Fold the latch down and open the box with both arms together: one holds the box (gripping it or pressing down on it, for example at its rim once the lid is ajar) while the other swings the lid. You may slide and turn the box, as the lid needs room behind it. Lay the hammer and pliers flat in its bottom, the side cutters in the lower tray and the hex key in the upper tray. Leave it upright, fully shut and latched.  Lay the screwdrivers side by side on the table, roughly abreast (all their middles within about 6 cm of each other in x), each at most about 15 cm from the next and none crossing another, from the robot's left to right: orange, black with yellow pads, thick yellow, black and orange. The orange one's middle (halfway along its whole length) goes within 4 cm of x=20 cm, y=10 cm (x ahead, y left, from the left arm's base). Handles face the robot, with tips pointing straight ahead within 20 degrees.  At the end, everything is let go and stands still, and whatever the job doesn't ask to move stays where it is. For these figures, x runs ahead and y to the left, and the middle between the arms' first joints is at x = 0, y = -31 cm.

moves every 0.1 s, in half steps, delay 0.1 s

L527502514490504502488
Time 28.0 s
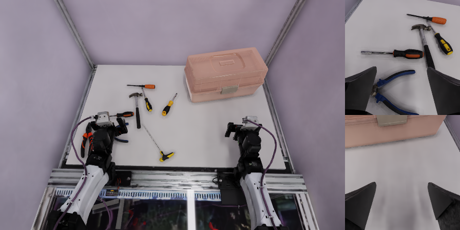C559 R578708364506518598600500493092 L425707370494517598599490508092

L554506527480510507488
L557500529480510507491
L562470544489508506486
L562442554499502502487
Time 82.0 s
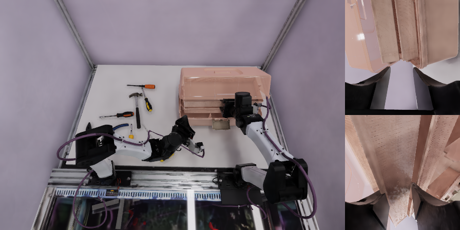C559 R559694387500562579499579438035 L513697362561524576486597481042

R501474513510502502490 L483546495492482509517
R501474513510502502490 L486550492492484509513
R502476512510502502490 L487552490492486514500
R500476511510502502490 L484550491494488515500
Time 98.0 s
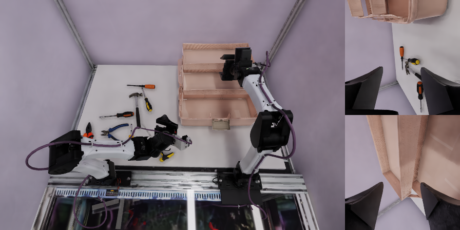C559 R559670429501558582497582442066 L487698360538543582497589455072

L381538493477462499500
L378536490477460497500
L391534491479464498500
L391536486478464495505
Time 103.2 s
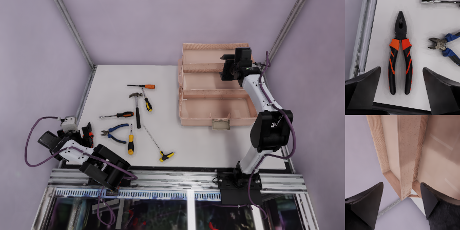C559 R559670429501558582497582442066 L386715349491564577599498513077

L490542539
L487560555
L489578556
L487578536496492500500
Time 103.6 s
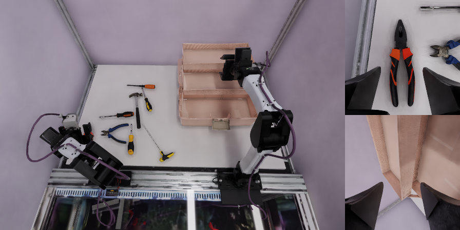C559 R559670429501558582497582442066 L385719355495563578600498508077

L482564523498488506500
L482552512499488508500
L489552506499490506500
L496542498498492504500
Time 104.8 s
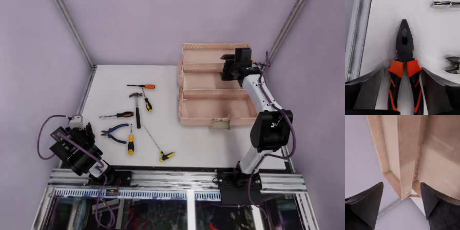C559 R559670429501558582497582442066 L382731361492562578599500511061

L505512489494496498460
L505512489494498498460
L507512490494498498460
L507490488493500495490
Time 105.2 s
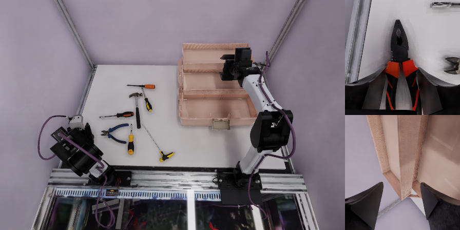C559 R559670429501558582497582442066 L383731361491562578599500512055

L506468485495500496490
L507444479495500496490
L503422482
L494404489506504502490
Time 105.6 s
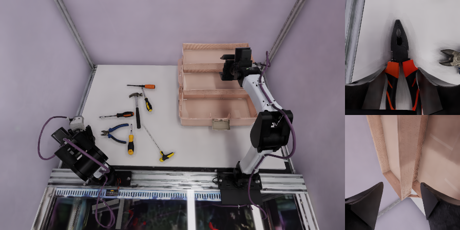C559 R559670429501558582497582442066 L386731356492567573599496514055

L483388495511506509490
L478402506514508513490
L482424516515510511490
L487442525516512509490
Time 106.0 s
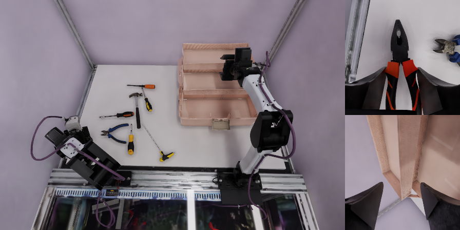C559 R559670429501558582497582442066 L386723351490570570598496518055

L485448531518512510490
L476442536521512513490
L473440538522512516490
L473442538522512514490
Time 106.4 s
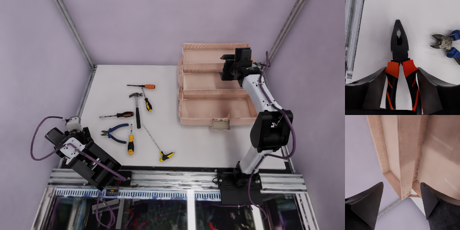C559 R559670429501558582497582442066 L386722351492571570599495517055

L481454533519510510490
L492472523515508506490
L498486514509504504490
L501494507
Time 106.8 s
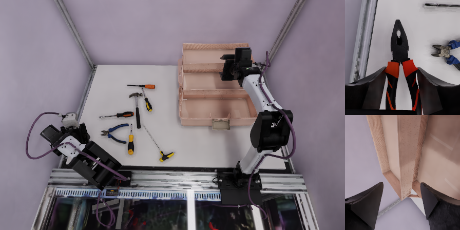C559 R559670429501558582497582442066 L384717354492565575599498512055

L498496504
hold
hold
hold
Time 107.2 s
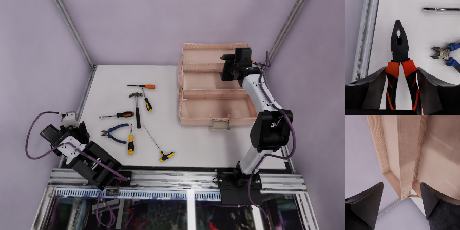C559 R559670429501558582497582442066 L384716355492564576599499512055

L502504496
L502504496
L502506496
L503506497
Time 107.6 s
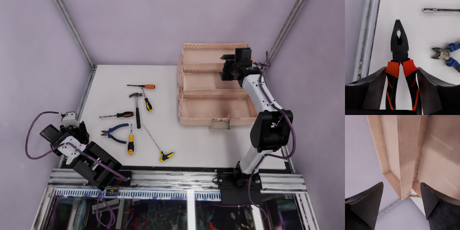C559 R559670429501558582497582442066 L384716355491564576599500512055

L502506496
L502506496
L513472499499502497490
L529436504499506497490
L563408511498516499490
L590390523500524500490
L606418521499528497490
L607454509492524492490
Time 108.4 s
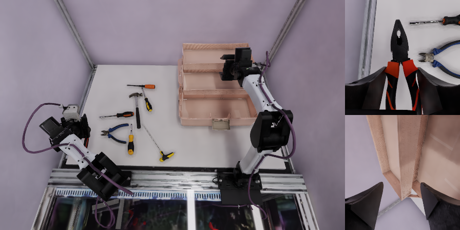C559 R559670429501558582497581442066 L392702359497560580600504501055

L596482499487518490490
L562492496486508492490
L558484503490508498490
L557476509495508502490
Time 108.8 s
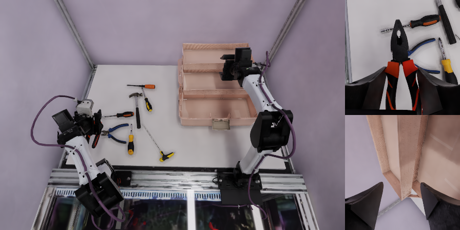C559 R559670429501558582497581442066 L408698360512561578599499486055

L572472515498514504490
L555472513498510504490
L548474514500506504490
L549474518500506504490
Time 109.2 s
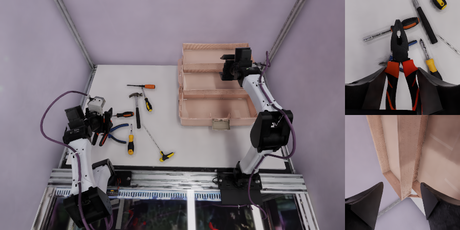C559 R559670429501558582497581442066 L420696362521562576596499473055

L564472523502510505490
L551470524505508504490
L546464530507506505490
L547462537508506506490
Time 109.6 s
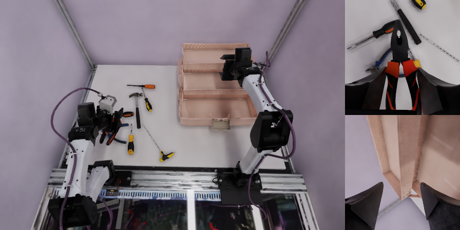C559 R559670429501558582497581442066 L432695362531563571592498462055

L562460544510510507490
L553464540511508505490
L550462541513506505490
L553462544514506504490
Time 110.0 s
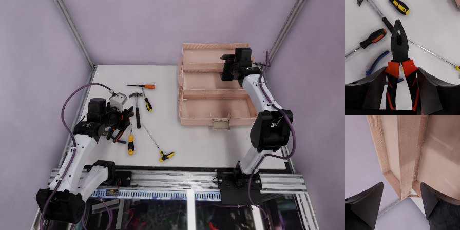C559 R559670429501558582497581442066 L443695364538565566588498452055

L568454549517510505490
L558456547516508503490
L558456547517508501490
L562456548517508501490
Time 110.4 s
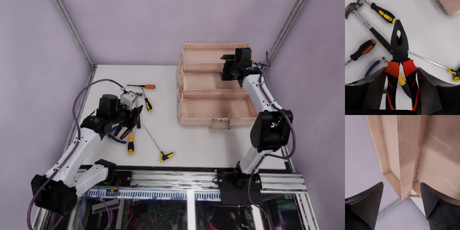C559 R559670429501558582497581442066 L452693366544565563583499444055

L578454551517514501490
L567456546518512499490
L567456548518510499490
L569454547519510497490
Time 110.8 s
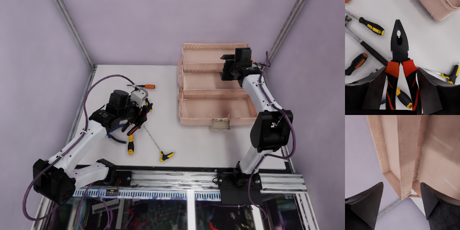C559 R559670429501558582497581442066 L462692369549564559577500436055

L588452548519516497490
L574456546517512496490
L574456546517512496490
L576456545518516494490
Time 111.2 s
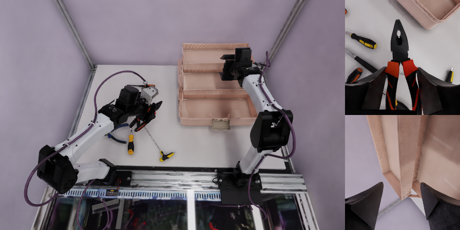C559 R559670429501558582497581442066 L473691372555564554570501429055

L594454544518520494490
L579458538518518494490
L584458538518520494490
L587456537518522494490
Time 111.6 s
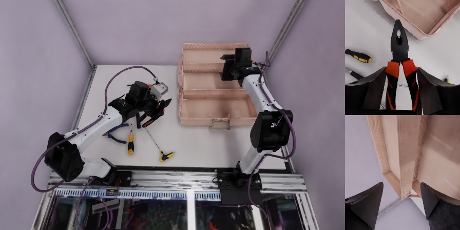C559 R559670429501558582497581442066 L484689375560563550564500423055

L600454540518526494490
L587458537518522493490
L586460532518524493490
L586462532517524492490
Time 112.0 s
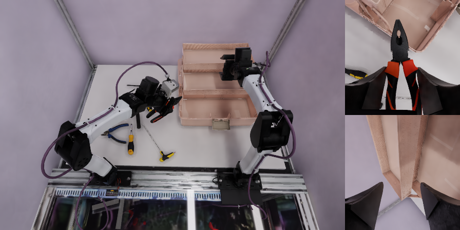C559 R559670429501558582497581442066 L496688379566561544555501416055

L602458537517528492490
L587462530516524494490
L589464527516524494490
L589466525516526494490
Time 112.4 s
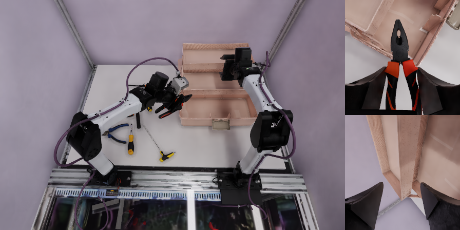C559 R559670429501558582497581442066 L507687382571560537545501411055

L602466530517530492490
L584472523514524493490
L583480520513526495490
L585482519513526495490
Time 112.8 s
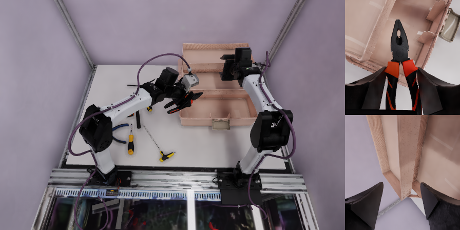C559 R559670429501558582497581442066 L518686385576558530536502407055

L603476524514530493490
L584480516513526495490
L576502510510524498490
L569518507509524499490
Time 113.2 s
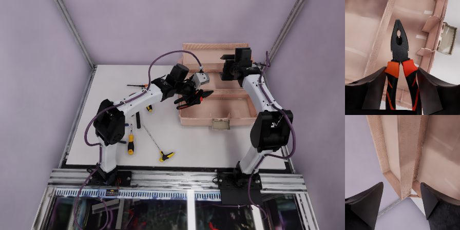C559 R559670429501558582497581442066 L531687389581555522524503403055

L579528514510526498490
L569550512507522499490
L554564506506518501490
L540566502506514501490
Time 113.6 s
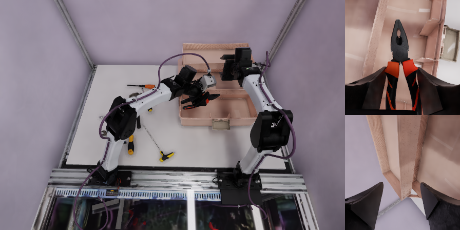C559 R559670429501558582497581442066 L539695391581556515516503401055

L533562503507512499490
L528566505504510500490
L521568502503508503490
L515582500499506506490
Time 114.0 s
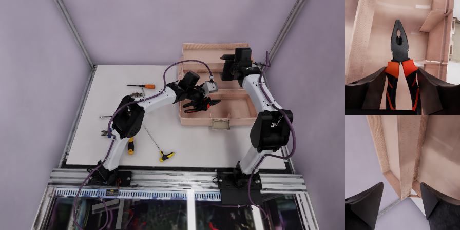C559 R559670429501558582497581442066 L542706392581558511513501401055

L510592496498506510490
L510584496498504510490
L509586495498504510490
L509588495499504508490
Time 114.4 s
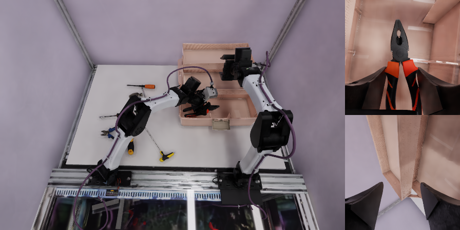C559 R559670429501558582497581442066 L542719392577563508512497401055

L510576498502504505490
L509566499506504502490
L507544499506504501490
L507524499509504499490
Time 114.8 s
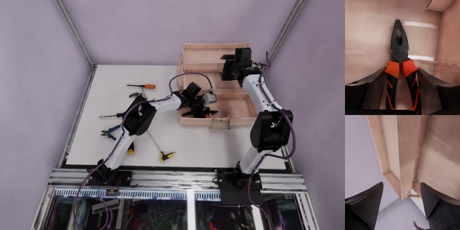C559 R559670429501558582497581442066 L542730391575565506512495401055

L509508499509504499490
L508510497506504501490
L506510496506502502514
L506510496506502502508
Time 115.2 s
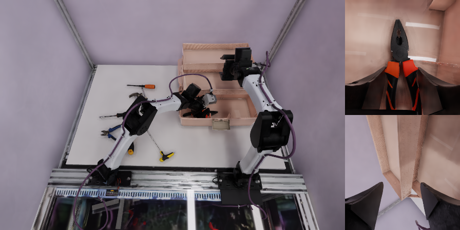C559 R559670429501558582497581442066 L542730391576565506511496401055

L503510497506502502507
L497516497
L488520497499498508500
L483522499497496507500
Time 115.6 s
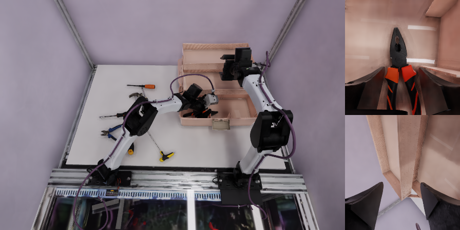C559 R559670429501558582497581442066 L545729391578562507509500400062

L484520497495496507500
L486496496495498507500
L490466498496498505500
L493420501501498498500
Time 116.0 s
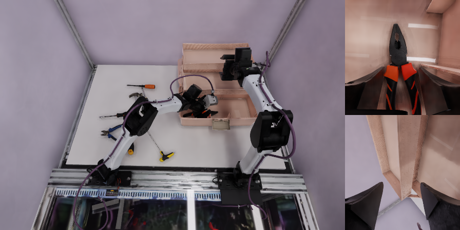C559 R559670429501558582497581442066 L544731391577564507509499400062

L498374504507498488500
L500332504512498481500
L504340506513500479500
L504328506515500476500
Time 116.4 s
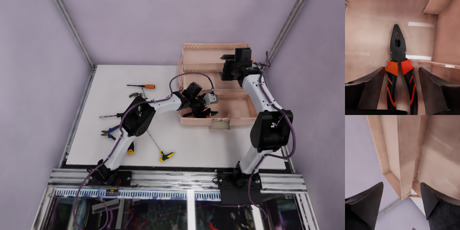C559 R559670429501558582497581442066 L543723390577564508510501401062

L503350503511500479500
L500364500509500480500
L501388498507502483500
L503404499504502484500
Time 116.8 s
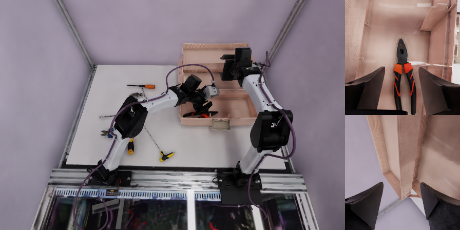C559 R559670429501558582497581442066 L543708391581558512510506401062

L504422500503502488500
L504434500502502490500
L504438500500502489500
L504440500502502490500
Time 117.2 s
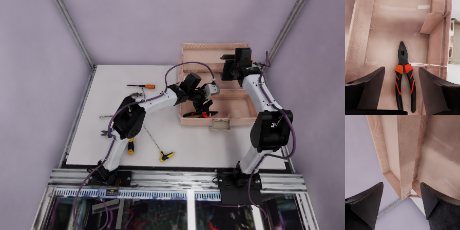C559 R559670429501558582497581442066 L543705391581557512510507401062

L504444500502502490500
L502452501501500492500
L500468500501500494500
L497490501
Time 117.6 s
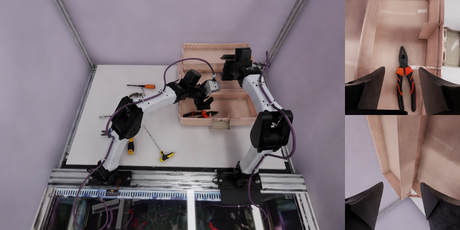C559 R559670429501558582497581442066 L544697391584553512509508401062

L497510501
L497518501
L500518500
L500518500
L500518500
L500518500
L500518500
L500518500
L500516500
L468518497493488506500
L440516494487478510500
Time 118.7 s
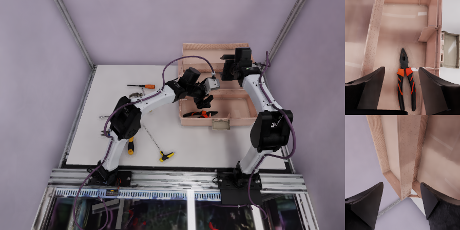C559 R559670429501558582497581442066 L544696391585552512510508401062

L440514494487478510500
L428480502492472508500
L422452506497468503500
L418454500494466504500
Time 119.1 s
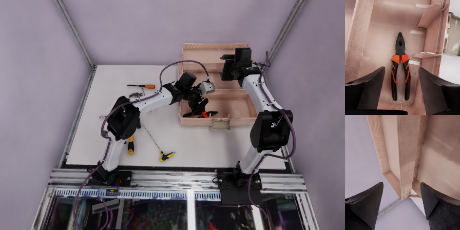C559 R559670429501558582497581442066 L534702389579559515520499402062

L407462500491462507500
L403474502490460509500
L409488500488464512500
L404494501486462513500
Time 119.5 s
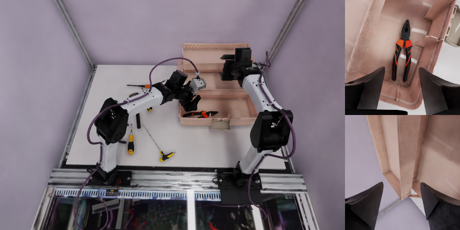C559 R559670429501558582497581442066 L524698388575562523533495406062

L403492504486460513500
L410494501486464512500
L405496503486460512500
L403496504486458512500
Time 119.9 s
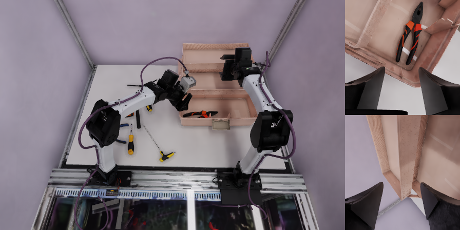C559 R559670429501558582497581442066 L512699389567568530548490413062

L416498503488464512500
L410500507487462514500
L407502510486458513500
L418502504488464512500
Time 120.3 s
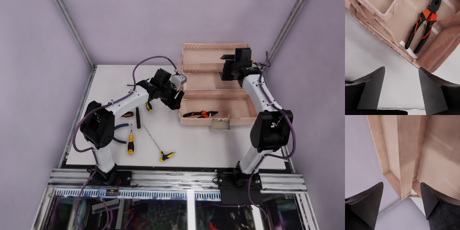C559 R559670429501558582497581442066 L501699391558573535563487423062

L408504507488460512500
L405504508487460514500
L420502505489466511500
L411504510488462512500
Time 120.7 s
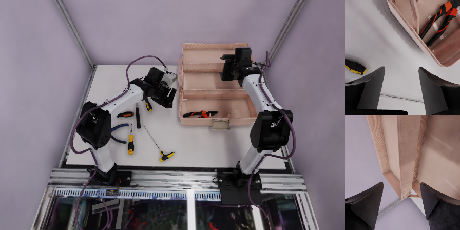C559 R559670429501558582497581442066 L490701393548579539576485436062

L409506509487458514500
L424504505490466513500
L415506510489462515500
L411506515487458514500
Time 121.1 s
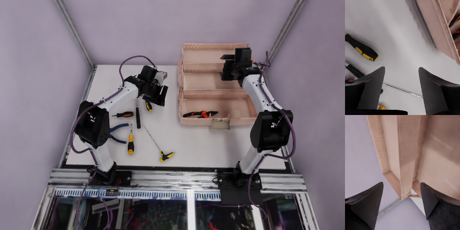C559 R559670429501558582497581442066 L479703396538583541586485451062

L425504514490464513500
L419506522490460513500
L420510529489460515500
L436508529492466514500
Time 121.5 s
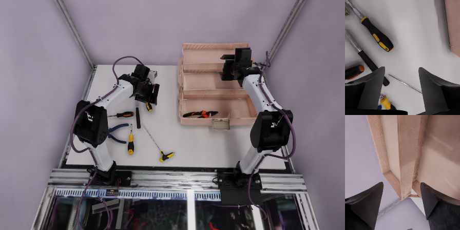C559 R559670429501558582497581442066 L469704398527587541594486468062

L429516535489462515500
L423522537487458516500
L437516532489466515500
L435516535491464516500
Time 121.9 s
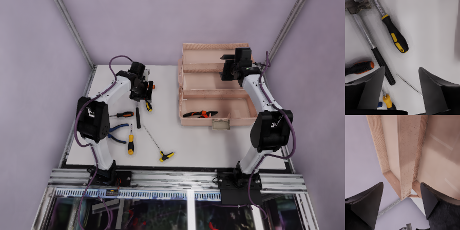C559 R559670429501558582497581442066 L460707403517590540598489485062

L441516527491468516500
L444512529492470514500
L452512527493474512500
L452510521493476512500
